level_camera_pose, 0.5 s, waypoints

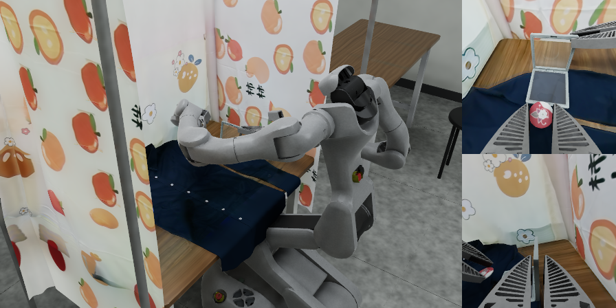R 51 1130 1844, -82 23 52, 57 21 80, 22. L -93 1167 1747, 25 81 53, 90 1 -44, 44. Camera 1236, 0 56 83, 100 0 0
R513782711418523552557521580022 L477792687525581553590501456044

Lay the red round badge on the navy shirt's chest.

R513783711418523552557521580024 L449795647491582557599500515039
